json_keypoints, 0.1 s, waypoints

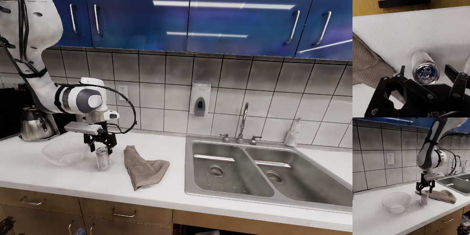R 523 39 91, -2 0 -100, 6 100 -1, 87. Camera 34 -348 461, 95 7 -31, 9 -99 6
{"arm": {"points": [525.6, 39.5, 211.1, 519.8, -14.6, 91.5, 525.9, 92.6, 90.8]}}

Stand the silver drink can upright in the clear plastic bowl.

{"arm": {"points": [531.2, 40.4, 191.0, 528.2, -13.6, 71.1, 533.8, 93.7, 70.8]}}
